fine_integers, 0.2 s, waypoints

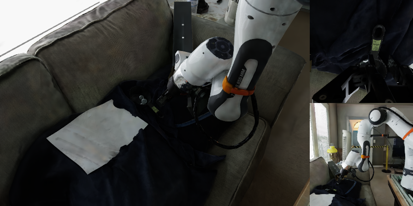R 609 -50 166, 48 6 -88, -9 100 2, 29. Camera 213 398 818, 46 -48 -74, -72 -69 0
60910,-5005,16572,-1152,26369,607,2854

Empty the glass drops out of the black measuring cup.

63310,-4721,12015,-945,26298,924,2909
